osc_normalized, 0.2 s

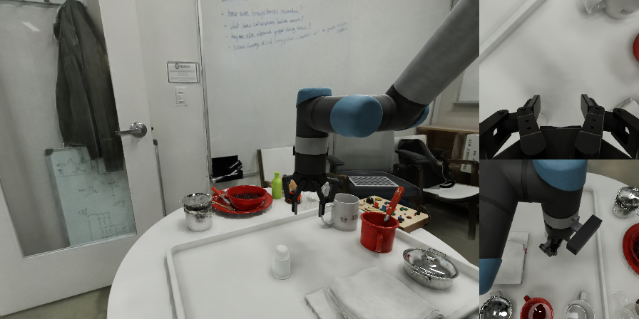R 625 21 131, 0 0 -100, -69 -72 0, 52. Camera 223 434 414, 85 -46 -25, -48 -88 -3

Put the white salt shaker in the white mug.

[-0.131, 0.475, -0.094, -0.002, 0.000, 0.193, -0.23]
